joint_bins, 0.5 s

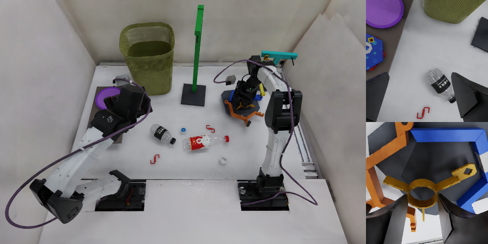R joints 2 125 108 -68 -14 -64, 431 -281 71, 7 24 -97, 92 -39 -2, 44. L joints -33 58 65 -48 -37 -36, 271 236 263, 83 18 -53, 29 -95 12, 90. Camera -190 44 943, 50 -1 -87, -1 -100 0

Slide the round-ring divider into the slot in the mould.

127 130 121 136 128 128 0 128 128 128 128 128 128 255
